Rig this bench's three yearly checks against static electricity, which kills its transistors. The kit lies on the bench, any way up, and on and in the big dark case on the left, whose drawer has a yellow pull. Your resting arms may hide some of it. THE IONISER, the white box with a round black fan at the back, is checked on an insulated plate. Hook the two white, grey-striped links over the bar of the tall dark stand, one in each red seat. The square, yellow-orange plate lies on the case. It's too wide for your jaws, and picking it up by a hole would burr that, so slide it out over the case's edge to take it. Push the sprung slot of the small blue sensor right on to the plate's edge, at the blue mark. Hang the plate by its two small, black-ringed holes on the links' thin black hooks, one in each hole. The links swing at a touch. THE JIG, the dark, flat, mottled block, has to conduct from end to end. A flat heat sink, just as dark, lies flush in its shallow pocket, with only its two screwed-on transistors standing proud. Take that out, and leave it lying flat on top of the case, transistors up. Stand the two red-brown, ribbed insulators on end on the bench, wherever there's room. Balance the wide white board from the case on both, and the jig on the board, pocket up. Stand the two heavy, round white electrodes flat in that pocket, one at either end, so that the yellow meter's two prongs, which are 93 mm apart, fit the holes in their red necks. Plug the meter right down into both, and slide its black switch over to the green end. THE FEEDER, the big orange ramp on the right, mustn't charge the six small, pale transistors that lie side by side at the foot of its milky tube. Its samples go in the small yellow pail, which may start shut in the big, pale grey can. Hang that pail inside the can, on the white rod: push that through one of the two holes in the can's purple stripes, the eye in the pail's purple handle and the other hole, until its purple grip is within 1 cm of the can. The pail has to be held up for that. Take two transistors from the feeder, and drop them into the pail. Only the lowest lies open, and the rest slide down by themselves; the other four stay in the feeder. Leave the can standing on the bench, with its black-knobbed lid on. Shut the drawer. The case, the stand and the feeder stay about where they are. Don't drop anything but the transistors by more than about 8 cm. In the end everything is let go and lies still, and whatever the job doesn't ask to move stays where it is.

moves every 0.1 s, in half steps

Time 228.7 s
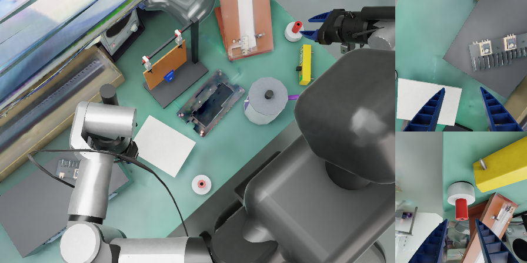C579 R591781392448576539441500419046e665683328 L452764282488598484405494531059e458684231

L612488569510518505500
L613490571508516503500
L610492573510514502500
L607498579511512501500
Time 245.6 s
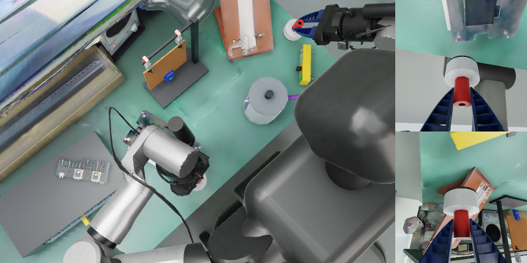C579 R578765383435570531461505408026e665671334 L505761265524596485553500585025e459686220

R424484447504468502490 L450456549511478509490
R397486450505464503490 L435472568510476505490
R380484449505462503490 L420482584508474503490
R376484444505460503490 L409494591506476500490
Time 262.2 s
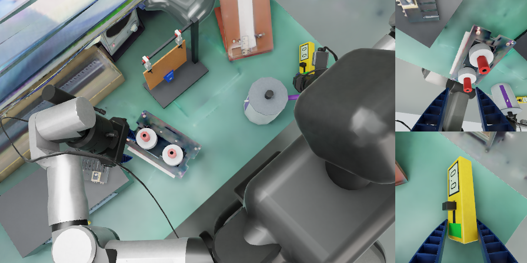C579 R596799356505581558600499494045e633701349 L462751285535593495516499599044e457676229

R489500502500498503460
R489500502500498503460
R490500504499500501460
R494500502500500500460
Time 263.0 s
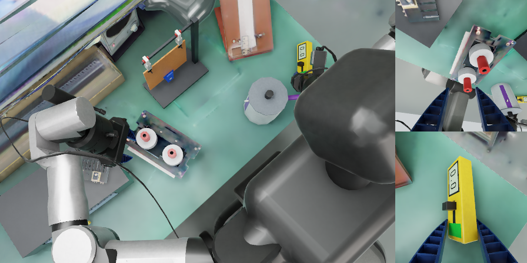C579 R594799357503581558600500494044e633701349 L462751285535593495516499599044e457676229

hold
hold
R501500499500500500514
hold
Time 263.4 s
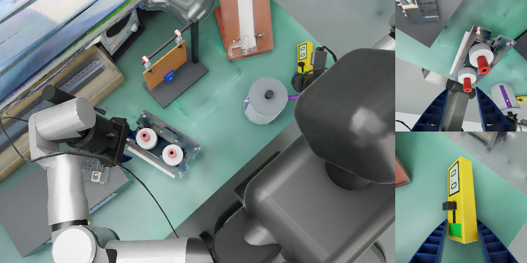C579 R594799357504581558600500494050e633701349 L462751285535593495516499599044e457676229

R500500500500500500496
R500500500500500500489
R500500500500500500494
hold
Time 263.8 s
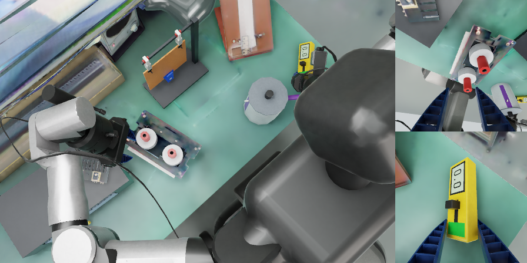C579 R594799357504581558600500494047e633701349 L462751285535593495516499599044e457676229

hold
hold
R499486490
R500474482
R497464473
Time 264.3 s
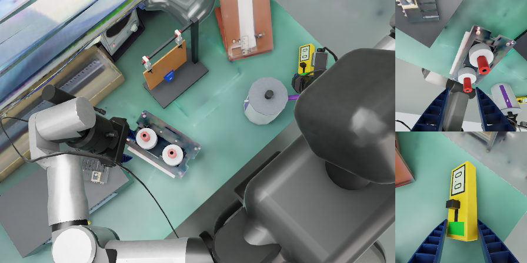C579 R594796354504581558600500494047e634701349 L462751285535593495516499599044e457676229

R500456470
R500464473
R501476480
R502490490
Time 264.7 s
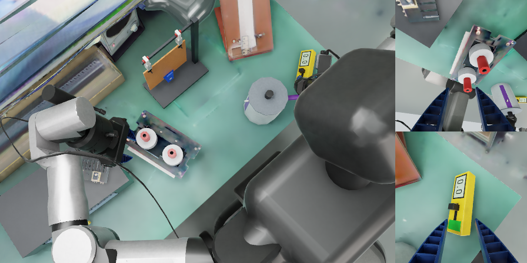C579 R594789350504581558600500494045e634701349 L462751285535593495516499599044e457676229

R502498496
hold
hold
R503496492489496502500
R505494485481494506500
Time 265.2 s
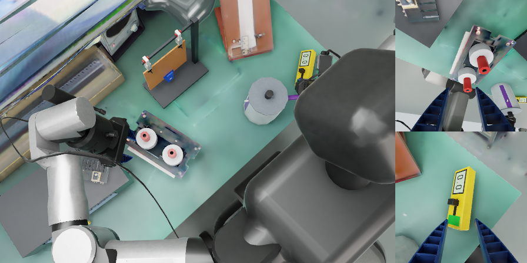C579 R594789347501584554600501496045e637697350 L462751285535593495516499599044e457676229

R511484482468490512500
R510480472454486517500
R510478491461490516494
R504484507471496515494
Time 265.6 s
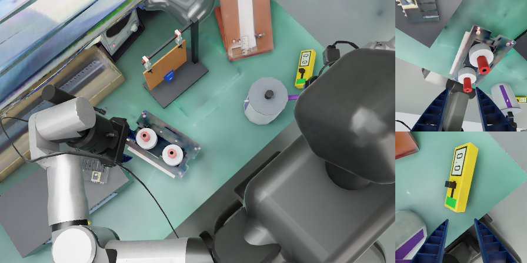C579 R596787340488596525599512501042e645675354 L462751285535593495516499599044e457676229

R504492507474496513500
R504494510474496513500
R499496511476500518500
R500498516482504522500
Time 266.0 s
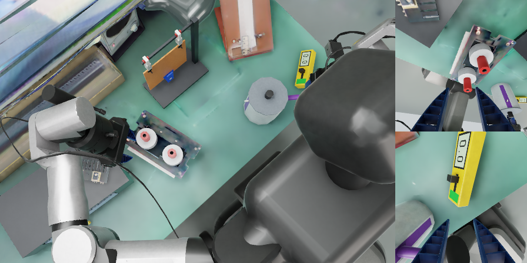C579 R595786340475597505597525500040e648662354 L462751285535593495516499599044e457676229

R506502510480506520500
R512504505479506519500
R509502508486508520500
R508502506492510521500
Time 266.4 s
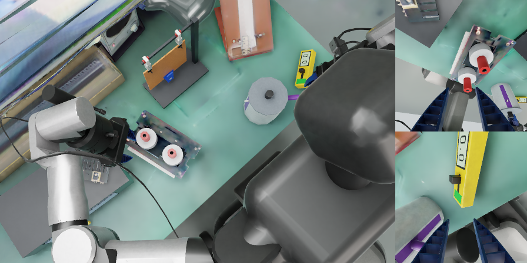C579 R595786341459591494591540492040e652660351 L462751285535593495516499599044e457676229

R510504502492510521500
R508504501492510521500
R517510519501516528500
R520516535511520536500
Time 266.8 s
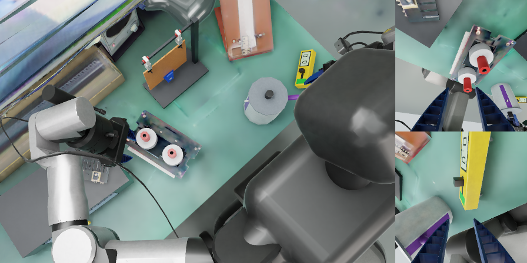C579 R595786342440580496580559486040e661667339 L462751285535593495516499599044e457676229

R534522545518524529500
R531522547522522525500
R519516537517516519500
R515512526511512512500e503536468
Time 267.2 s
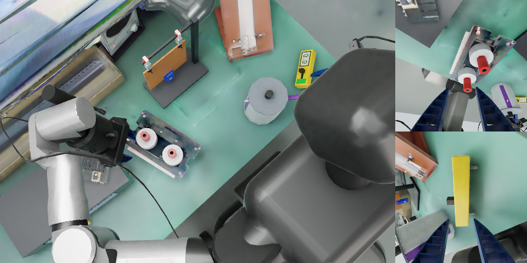C579 R600790350428569514567573486040e669679322 L462751285535593495516499599044e457676229

R506504516505504506500e498514491
R500504506
R493498507
R494498505
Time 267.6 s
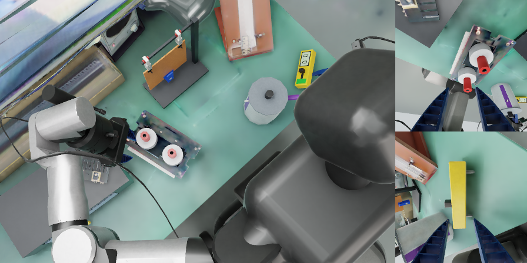C579 R601790351428568515566574486040e669681321 L462751285535593495516499599044e457676229

R494498505
R494498505
R496498504
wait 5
R489510502
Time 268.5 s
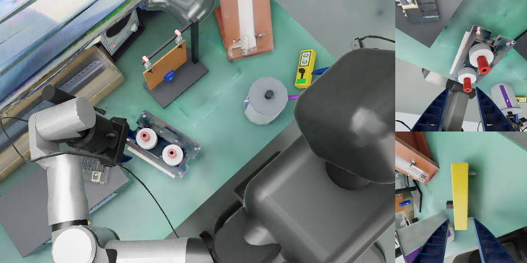C579 R600791351428567515566574486040e668682322 L462751285535593495516499599044e457676229

R478518506
R470524508501502501500
R468526509
R476522506
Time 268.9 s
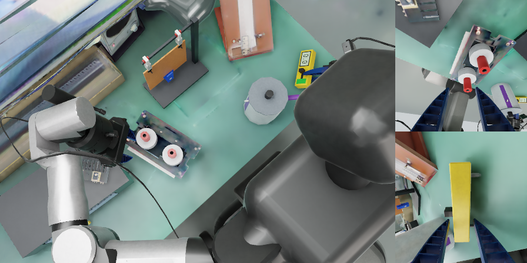C579 R594795353427567516565575486040e666687322 L462751285535593495516499599044e457676229

R483514505
R493508501
R499504501
R501502501500500500460
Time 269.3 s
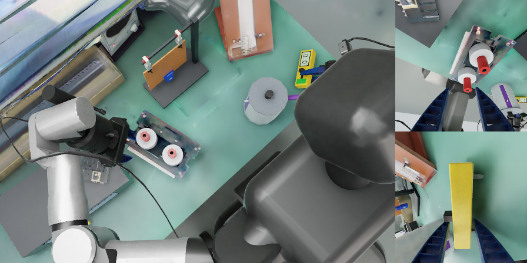C579 R593796353427567516565575486033e665689323 L462751285535593495516499599044e457676229

R500500500500500500460
R499500499500500500475
R499500499500500500475
R499500499500500500475
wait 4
R501482499 L519498507504504502500
R501464499 L537498515510510505500
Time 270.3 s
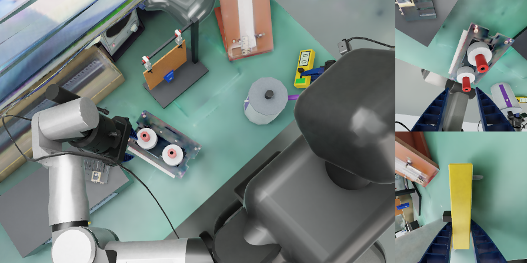C579 R592794353427566516565575486026e666686323 L465751287534594497518497598044e456676228

R501438501503498500490 L568498525518518508500
R499420501504496502490 L590496533522522510500
R481402503511490509490 L599482543521534511520
R469396504519484515490 L596470554516542515520
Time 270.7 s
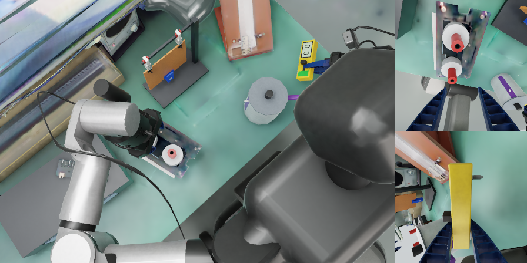C579 R589777354423561516562579495026e670675323 L482749294526596504537486592057e457676228

R459388505520480520490 L593452572519542515511
R457388506523478520490 L590442575521540511500e512506577
R449400502524476519490e506474492 L581438570524534509500e514504565
R444412496522476518490e502488496 L579436569527526506500
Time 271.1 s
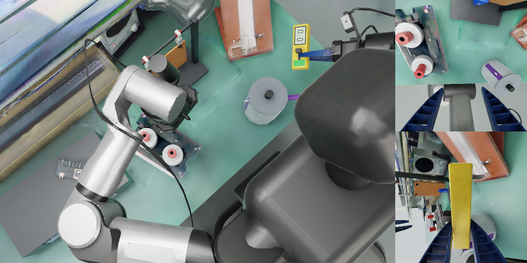C579 R578755354413547511549585518026e671669322 L500738309521597513560477577063e459676242

R431430489523472517490 L563446554522520504500
R423448480525470516490 L555454542521516503500
R403466468527464516490 L538468528515510502500
R391482458527460516490 L528478520511508501500
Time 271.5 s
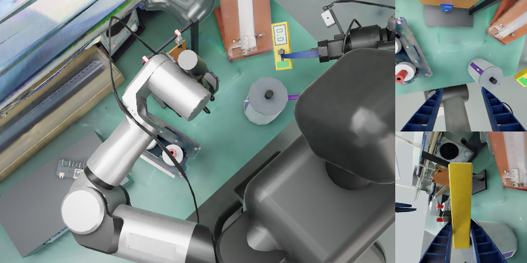C579 R562747349407537498532584544026e668673327 L509730316520595523568470567063e460674248

R384490450525458513490 L512488511506504500500
R384492445523458511490 L505494503
R388492439519456510490
R391494437518456508490
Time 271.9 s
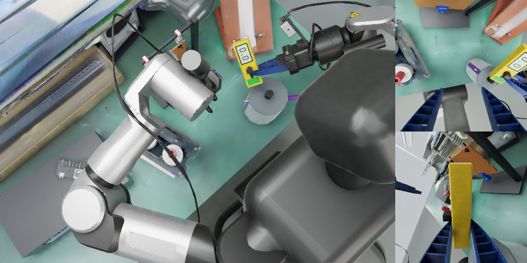C579 R539747336409533474510577563026e656683341 L510729317520595524569469566063e460674248

R402494440515460508490e420544563
R413492444511464506490e420540552
R437492444501466501490
R456492441495466497490
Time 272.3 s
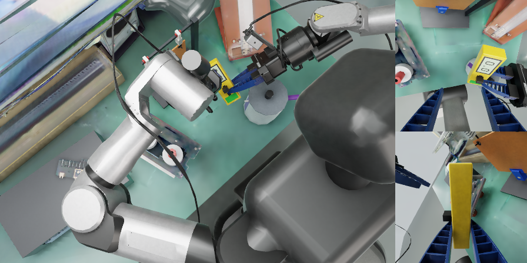C579 R525746323418533453492575566026e641690351 L510729317520595524569468566063e460674248

R479496443489468494490
R491496447485468492490
R497500463488478492490
R494498476492486494490
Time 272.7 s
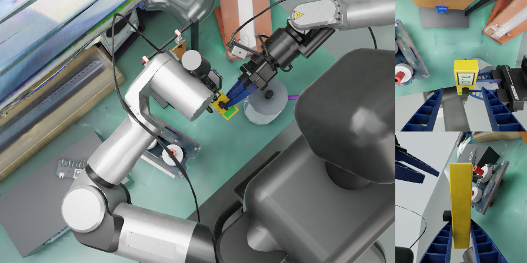C579 R523746313431532435485582556026e631692356 L510728317520595524569468566063e460674248

R498498489496492498490
R496498498
hold
R499496501
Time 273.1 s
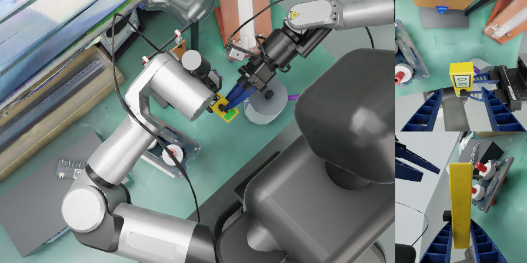C579 R523746312432531433484582555026e629693356 L510728317520595524569468566063e460674248

R499496501
R500496503
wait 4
L504518504
L508536509
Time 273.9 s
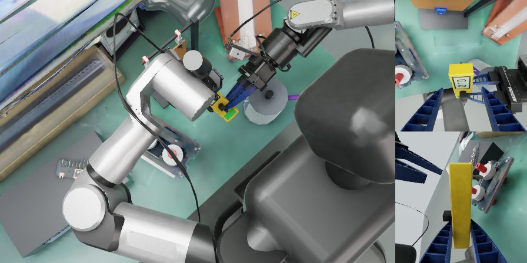C579 R523746312432531433484582555026e629693356 L511730318520595525569468565063e461675249

L511552509499498499500
L511556509
L508544506
L505532503
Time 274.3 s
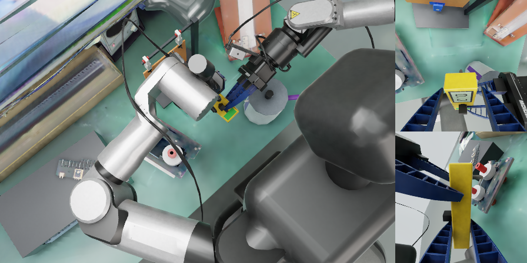C579 R523746312432531433484582555026e629693356 L513739320521595525568468566063e462680250

L501518501
L501510499
L500504500499498501460
L499504499499498501460
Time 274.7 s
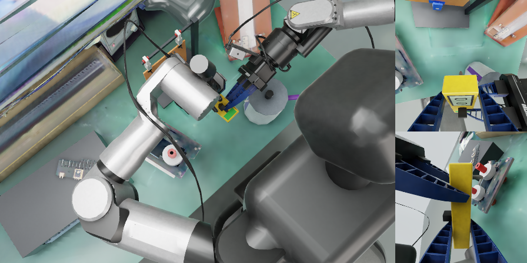C579 R523746312432531433484582555026e629693356 L513740321520595525568468566047e463681251

L499504499500500500460
L500502500500500500460
L500502500500500500460
L499502499500500500460
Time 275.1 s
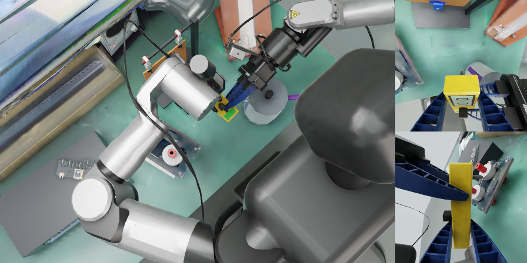C579 R523746313432531433484582555026e629693357 L513740321520595525568468566044e463681251

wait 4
R499500499499500499518
R499500499499500499518
R499500499500500500515
hold
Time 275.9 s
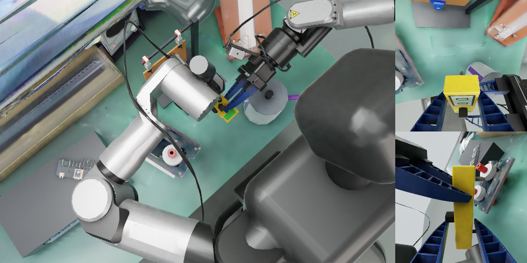C579 R523745312432531433483582554042e629693357 L513741320520595525568468566044e462681251

R501504501
R501504501
hold
R512498513
R525492526
R536488538 L483496493499500501490
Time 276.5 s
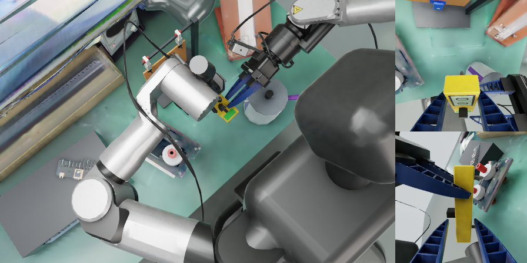C579 R526744315433531433483582554043e631691357 L513741320520595524568469566044e462680250

R541486541503500500500 L468494485494500502490
R531490532508498503500 L442492474491500505490
R516492521512494508500 L426488467490500506490
R497496503523488517500 L422492472487496503490
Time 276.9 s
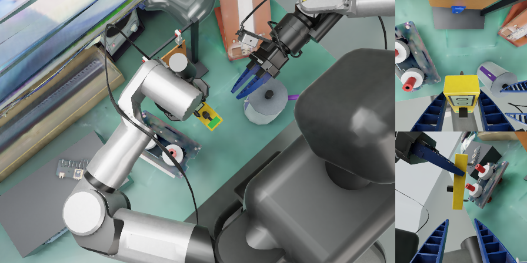C579 R531742320434533433477577560043e634687357 L501739314517597517569476568044e460677245

R483500493532484525500 L430498479486494499490
R469492482540476534500 L438508488482490492490
R462490481547472538500 L441514493478484484490
R457488479547470541460 L447512480473488484490
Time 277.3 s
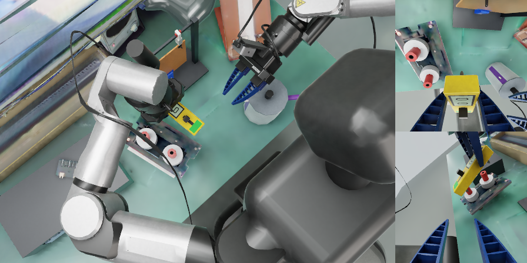C579 R525743317437538432450546573036e630689358 L488741310523597504563481575044e459676245

R457490479547466541460e464526502 L450508461468492488490
R456490480546466540472e460526500 L451516450465494488490
R456486477544466541492 L448524442463492485490
R458488476544464541500 L451538447468488485490
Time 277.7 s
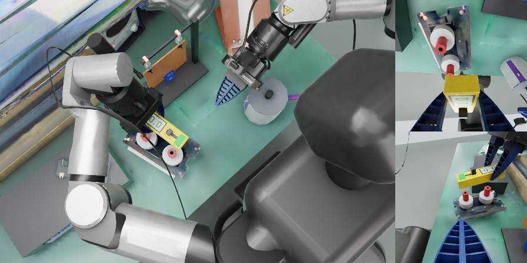C579 R517742313442544431424503566000e622693358 L477744300533593483558494581044e461677249

R458490476544464541500 L456548459475486487490e509504519
R458490476544464541500 L471554470484490490490e507506517
R459490475541462541500 L478552482490492498490
R461490473541460541500 L495542491
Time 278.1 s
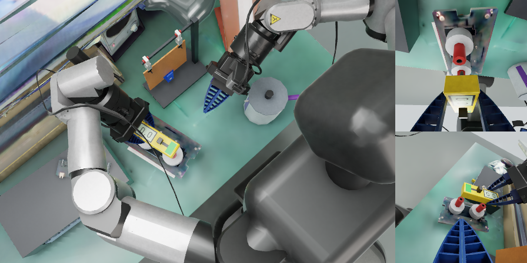C579 R509741308447549431416460537000e613696359 L472754295540589476552499585044e463679252

R459492478541460541500 L499538493
R460492476540460539500 L500520497
R459492478540460539500e445514492 L500508497
R459492475539458538500e444514488 L500504497e500484506
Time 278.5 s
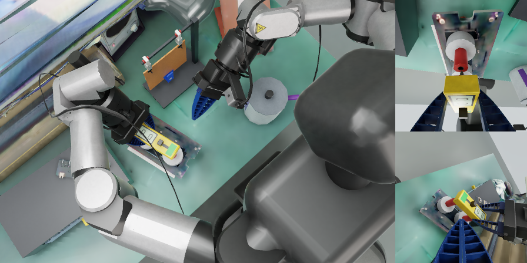C579 R501740303452556432427431495000e602698358 L472757295540588476552499586044e463680253

R456488475536458540500 L500502497e498480507
R460488479533460537500 L495500497
R464492481531464532500
R470494484525470526500
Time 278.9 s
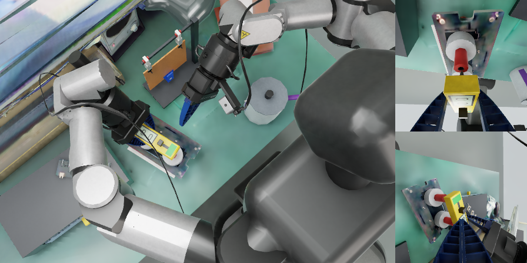C579 R493739299456560433454421460000e592698356 L472757295540589476552500585044e463678253

R477494486520474522500
R484496490515482516500
R489498494509488510500 Le500482506
R495500497505494503500 Le498484504
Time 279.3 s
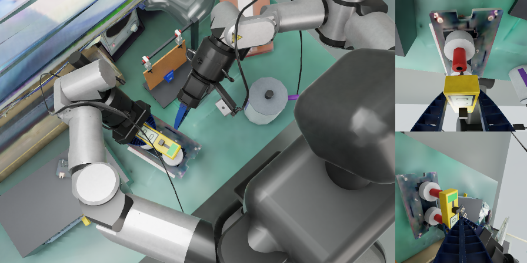C579 R490738297458561433468421448000e587698355 L472758295540588476552500585044e463677254

L495500497
hold
hold
hold
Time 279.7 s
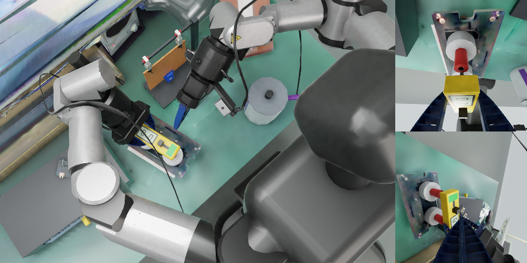C579 R490738297458562433468421448000e587697355 L472758294540588476552500585044e463677254

hold
hold
hold
hold
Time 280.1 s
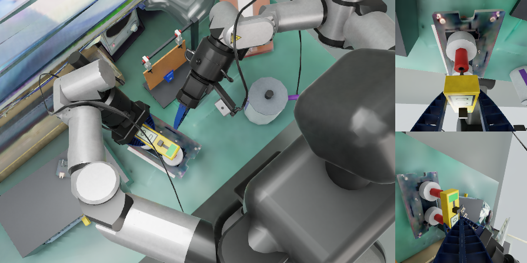C579 R490738297458562433468421447000e587697355 L472758294540588476552500585044e463677254

L500504500501502499490
L500508500500504497490
L501512499
L503512497
